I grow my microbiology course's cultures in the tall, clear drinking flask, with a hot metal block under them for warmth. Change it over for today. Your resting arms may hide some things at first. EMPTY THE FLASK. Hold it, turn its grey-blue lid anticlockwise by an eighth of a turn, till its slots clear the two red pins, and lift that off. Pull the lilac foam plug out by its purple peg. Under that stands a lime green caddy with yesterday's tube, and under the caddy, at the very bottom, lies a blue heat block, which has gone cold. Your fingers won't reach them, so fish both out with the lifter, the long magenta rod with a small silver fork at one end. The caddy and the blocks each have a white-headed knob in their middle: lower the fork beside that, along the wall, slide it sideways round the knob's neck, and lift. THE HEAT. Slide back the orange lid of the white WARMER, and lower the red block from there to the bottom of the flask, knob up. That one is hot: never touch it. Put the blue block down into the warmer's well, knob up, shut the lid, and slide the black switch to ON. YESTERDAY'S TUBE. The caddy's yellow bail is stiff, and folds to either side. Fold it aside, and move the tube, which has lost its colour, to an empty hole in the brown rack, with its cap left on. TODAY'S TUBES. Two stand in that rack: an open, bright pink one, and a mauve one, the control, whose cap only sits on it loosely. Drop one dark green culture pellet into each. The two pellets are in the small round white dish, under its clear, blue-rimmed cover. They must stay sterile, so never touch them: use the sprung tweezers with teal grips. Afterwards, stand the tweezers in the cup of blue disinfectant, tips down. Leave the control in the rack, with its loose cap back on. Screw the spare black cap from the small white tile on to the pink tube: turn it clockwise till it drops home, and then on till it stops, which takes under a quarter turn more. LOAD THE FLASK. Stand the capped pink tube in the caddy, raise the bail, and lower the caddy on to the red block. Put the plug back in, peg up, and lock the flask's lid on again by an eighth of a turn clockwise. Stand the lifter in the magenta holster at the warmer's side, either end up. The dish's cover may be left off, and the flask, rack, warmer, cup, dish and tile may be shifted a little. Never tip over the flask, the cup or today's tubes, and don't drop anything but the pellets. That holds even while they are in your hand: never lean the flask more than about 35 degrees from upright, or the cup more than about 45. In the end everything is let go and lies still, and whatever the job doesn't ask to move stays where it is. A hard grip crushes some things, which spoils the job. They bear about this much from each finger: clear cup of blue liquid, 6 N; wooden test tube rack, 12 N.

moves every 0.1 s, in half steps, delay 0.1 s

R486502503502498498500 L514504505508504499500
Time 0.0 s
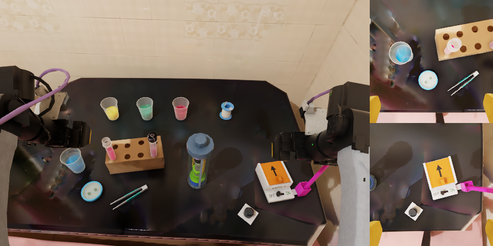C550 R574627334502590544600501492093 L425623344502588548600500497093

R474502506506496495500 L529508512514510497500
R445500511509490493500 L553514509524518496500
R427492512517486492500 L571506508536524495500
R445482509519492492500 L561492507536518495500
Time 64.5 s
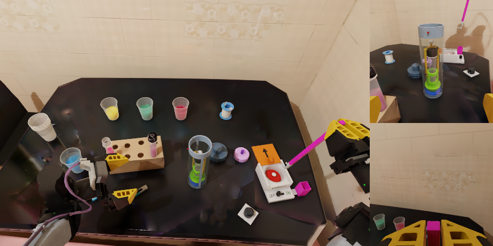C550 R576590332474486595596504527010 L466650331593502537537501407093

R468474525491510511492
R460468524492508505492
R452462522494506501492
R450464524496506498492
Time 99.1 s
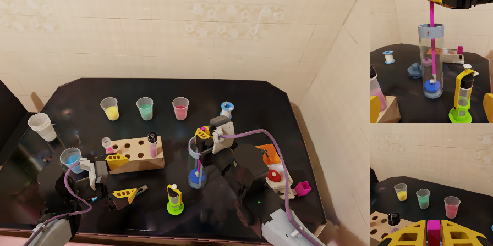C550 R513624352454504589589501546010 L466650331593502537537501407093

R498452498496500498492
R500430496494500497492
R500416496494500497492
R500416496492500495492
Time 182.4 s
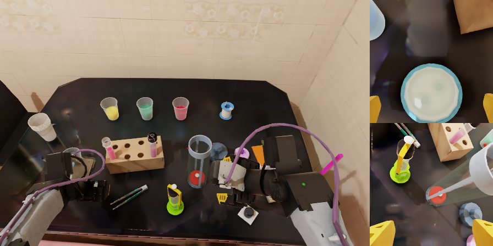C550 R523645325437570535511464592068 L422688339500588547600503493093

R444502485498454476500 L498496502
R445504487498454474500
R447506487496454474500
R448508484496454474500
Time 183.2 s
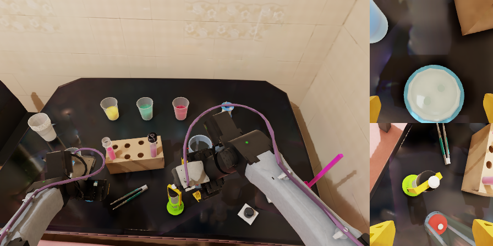C550 R503650327446584506458467585068 L422687339499588547600505492093

R470516477493452468500
R478516474493452468500
R494510474492466475500
R500512472492466475500
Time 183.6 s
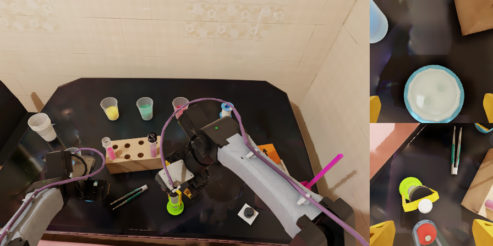C550 R496653328456590496437472572068 L422687339499588547600505492093

R501510470490466473500
R500508472490470477500
R503510470488472477500
R510510471488476479500
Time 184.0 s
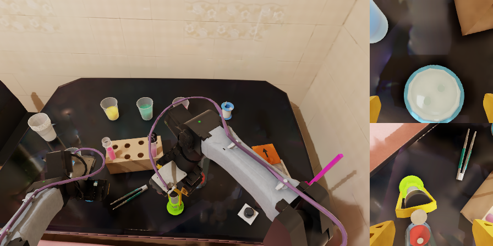C550 R494656328465593491425478563068 L422687339499588547600505492093

R508506473488476481500
R508510473486482483500
R512512471484488483500
R514510471485492485500
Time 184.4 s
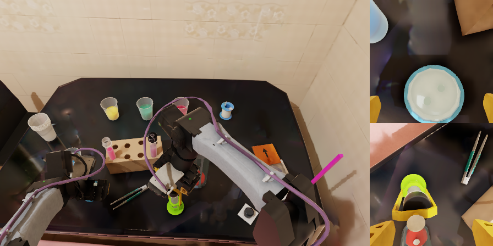C550 R493658328470595487419482557068 L422687339499588547600505492093

R514502471487496487500
R514498471489496489500
R512498471489496489500
R512498471487496489500
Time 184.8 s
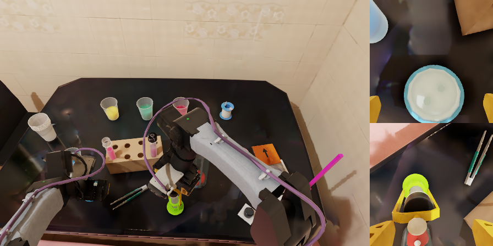C550 R493659328471595486419484556068 L422687339499588547600505492093

R512498471487496489500
R512498471487496491500
R512498473489498491500
R512496479491500493500
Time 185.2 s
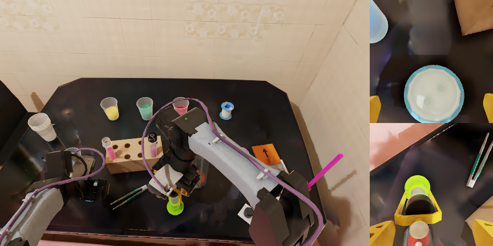C550 R493659327474595484418487555068 L422687339499588547600505492093

R511496485494500495500
R507498491
R506500495
hold
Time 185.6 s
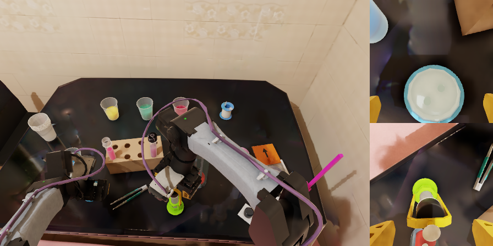C550 R494659325476595481417490555068 L422687339499588547600505492093

hold
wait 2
R500516500496502498500 L500510502496500498500
R502530498492504495500 L500522502492500497500
R500540498487504491500 L502534500486500495500
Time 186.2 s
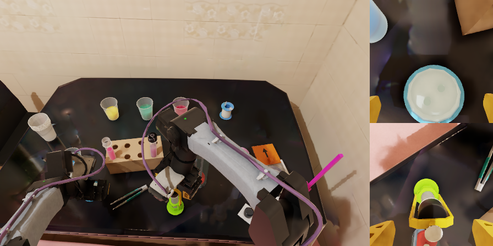C550 R494659325477595480417491555068 L422689339500589545600504492093

R500548498485504489500 L502538500484500495500
R502544498487504491500 L500532504486500495500
R502536496489504493500 L501526506488500497500
R502524496494504495500 L501514506494500499500
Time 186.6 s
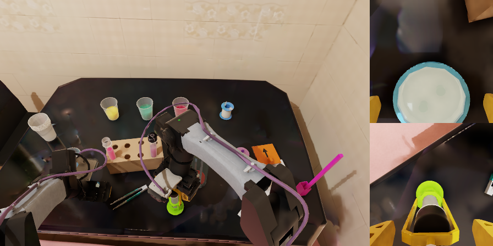C550 R494665325481595475417498556068 L422695339502594535600501492093

R502518496494504497500 L500506504
R502514496496504496500
R502512496496504498500
R504510496496504498500
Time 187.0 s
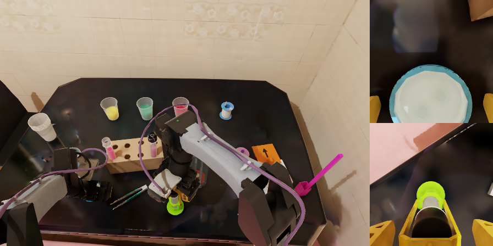C550 R494666325481595474417499556068 L422696339503594534600500492093

R504510496496504498500
R502510496496504498460 L498500502502500500472
R500508498498504498460 L498500502502500500472
R498504500500502500460 L498500502502500500486
R498504500500502500460 L500500500500500500495
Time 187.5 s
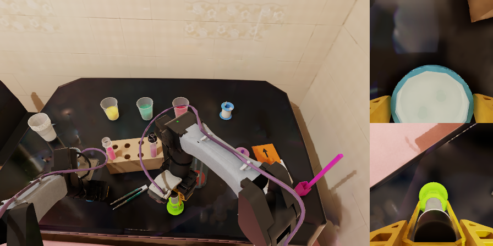C550 R494667324482595473418501557044 L422695339503594534600500492071

R500504500500500500460 L500502498500500500495
R500504500500500500460 L500502498500500500495
L500500498500500500505
hold
R504514504502500496490 L501494494
R511526509503498490490 L503486488496500498500
R513534511505500486490 L503478488
R515542513508500481490 L503468486
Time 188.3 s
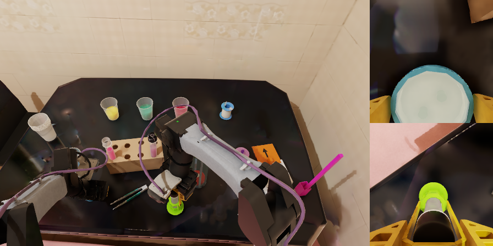C550 R494667324482595473418501558044 L422695339503594533600500492071

R512538505520502474490 L499452488
R508534501531502467490 L495440486500502496500
R506534495539500460490 L474436482506506499500
R503536492541500458490 L456436474512510503500
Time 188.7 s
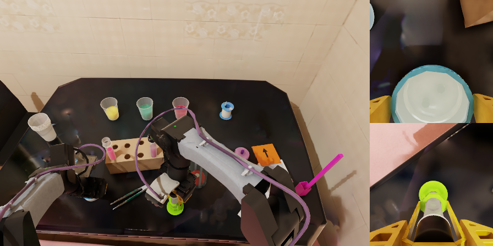C550 R493667323489598483419501558044 L420688340502593536600501491071

R503536492537502463490 L446468457508506503500
R505536494531502467490 L449494448504504502500
R508534497524504472490 L459514447500504500500
R510534499516504477490 L480522452498504496500
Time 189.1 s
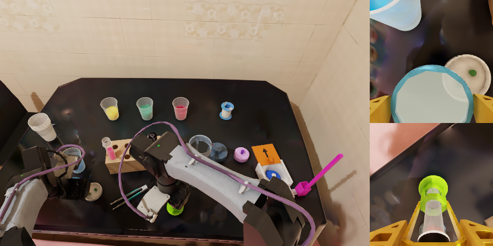C550 R492668320502600502418501557044 L408684334497592540600505495071

R510534499514504479490 L489524463502506498500
R508536497512504479490 L492518473504508500500
R508536495512502479490 L488518479506506501500
R508536495510502481490 L489512485508506501500
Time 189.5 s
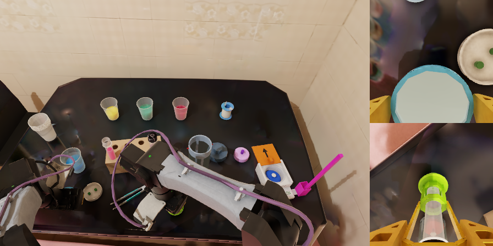C550 R491668319508599510418501558044 L405688329497592538600505495071

R508536495507502483490 L491510491508504501500
R510534497503502486490 L497506494508504501500
R506530497505502488490 L498504498508506501500
R501526494507500487490 L496502500508506501500
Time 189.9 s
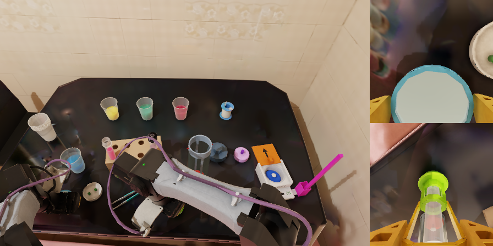C550 R490669318511598516418500558044 L403690328496591540600507494071

R502524496507500487490 L496502500506504501500
R500518498503498490490 L500502500504504500500
R500512500502500496490 L506504497
R500512500 L508506495
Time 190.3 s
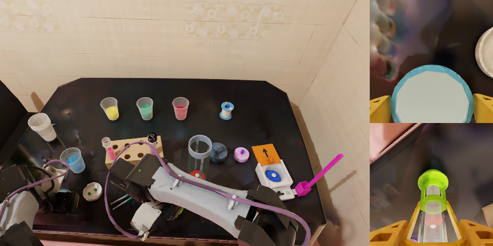C550 R490669318514597520418500557044 L401689329494590542599510493071

R500512500 L508506495
R500512500 L508506495
R500512500 L507506493
R500512500 L508504495
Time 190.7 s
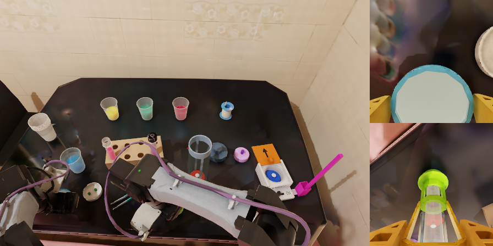C550 R490669318514597520418500558044 L402690329495590543599509493071

R500512500 L506502497
R500512500
R500512500
R500512500
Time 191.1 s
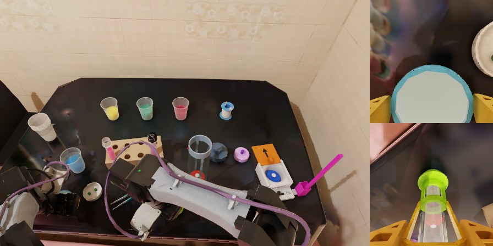C550 R490669318514597520418500558044 L402690328496590543599508492071

R500512500
R502506504500500498525 L493496507
R503500506500502500525 L487496513
R503500506500502500523 L491514509494500495500
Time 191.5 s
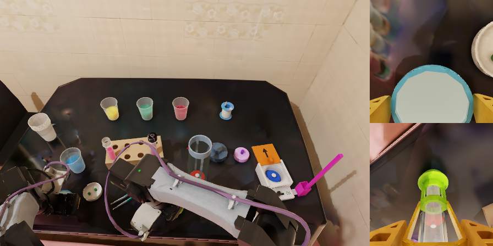C550 R490670317515597519418501558067 L402690328496590543599508492071

R499494506 L494530503487498489500
R497482506505500506500 L496532500485498489500
R497472506507500507500 L494524503489498491500
R497452506509500515500 L491508507496498496500
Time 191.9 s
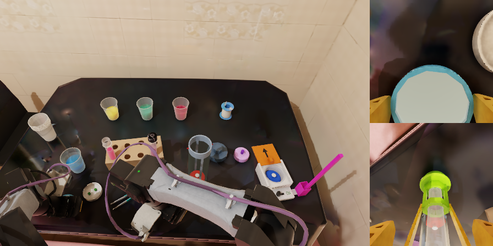C550 R490670317515597519419502558068 L404696326502594535600500492071

R495432508514500521500 L489498511
R495414508516500527500 L487494513
R495402508519500530500 L489494511
R493410509519500529500 L489494511500500500523
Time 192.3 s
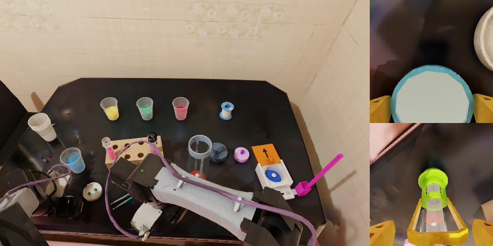C550 R490665317510597522419495558068 L404697326503594534600500492071

R493424509516500525500 L489494511500500500523
R493442511512500519500 L496482500498500498514
R491450511511500515500 L509474483494500495500
R491454511509500515500 L516452473491500493500
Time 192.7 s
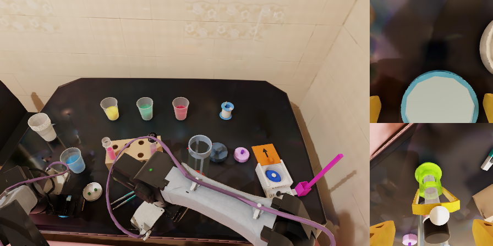C550 R491661317506597524419490558068 L402695328502594535600500493092

R491454511509500515500 L521432466491500493500
R491454511509500515500 L533416469492500495500
R491454511509500515500 L548416470490502497500
R493458509509500513500 L555432467488502495500
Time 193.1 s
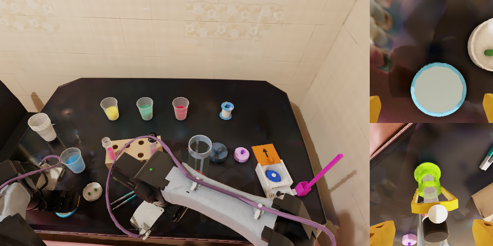C550 R490659317503597525419487558068 L402682327501593536600501493092

R505472494505500508500 L569442466486504495500
R516492479498498500500 L575448465484504497500
R521506470494498495500 L573450466486504499500
R541508458492504495500 L573450468488504501500
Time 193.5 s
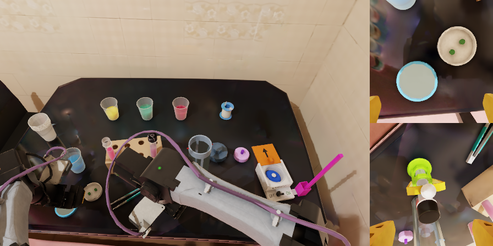C550 R490653317497596529420480557068 L413673327506593535599499486092

R560508453490512495500 L571454468488506503500
R568502450490514497500 L570460470488508505500
R571500460490522499500 L570464474490510505500
R576508471488530499500 L570468476491510507500
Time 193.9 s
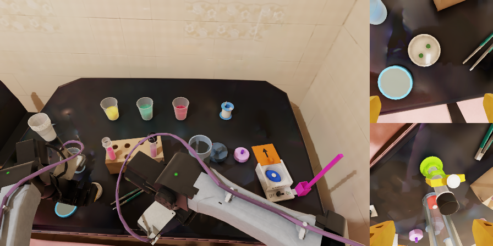C550 R498650312495596528424478562068 L426665326509594534597499476092

R575518479488534499500 L564470478493510507500
R571522488488538499500 L565468482497510506500
R563522490488536499500 L561468487501510508500
R560522493488536499500 L566466492503512508500
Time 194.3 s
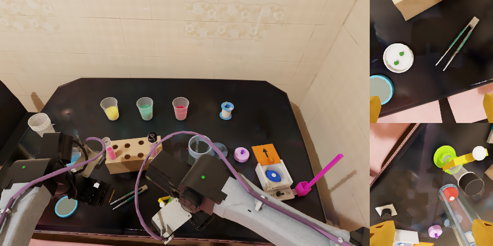C550 R508650311496597526437477574068 L440661326514594531593498463092

R558526495488536499500 L566468492505512508500
R558526495488536499500 L565472490503510506500
R554526495488536501500 L563478490501508506500
R550524498490536501500 L566482494501506506500
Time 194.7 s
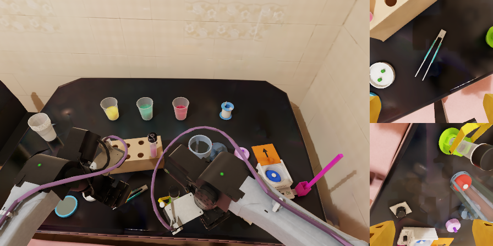C550 R516651312497597524453477585068 L454655325520593532587499450092

R546524498490536503500 L566484498503504506500
R544524500490534503500 L568484502505502506500
R530524497492524501500 L539488507506496505500
R528524500492524501500 L543486512508494503460
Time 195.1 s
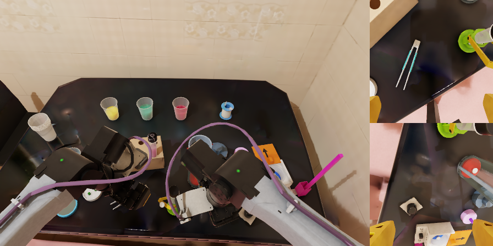C550 R523651313497597524469477592068 L467653323523593528582497443092

R528524502492528503500 L553486513512494501460
R535526509492534505500 L575482514512498499475
R537524509494536505500 L584486515514496495495
R537526509492536505500 L582488519514492495500
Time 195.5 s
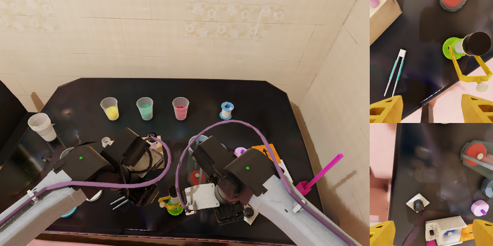C550 R528652315499597522484478596068 L478653323525593528580496440049

R533524509494534505500 L580490521513490493500
R537526513495540506500 L576508516512490495500
R540528517495544508500 L571528510508490497500
R529524514497534506500 L547526508508492499500
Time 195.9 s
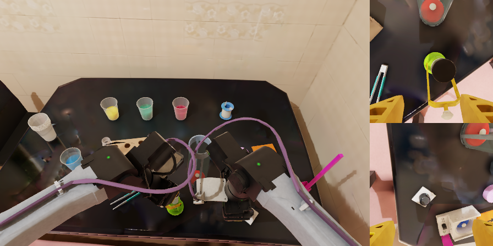C550 R535653316500598521504479598068 L491654322528592528579494439049

R528524520497536508500 L529518516510490499500
R530522521499540510500 L514508521512490499500
R543524530499548512500 L506508518510492501500
R543526534499550512500 L501512512508494503500
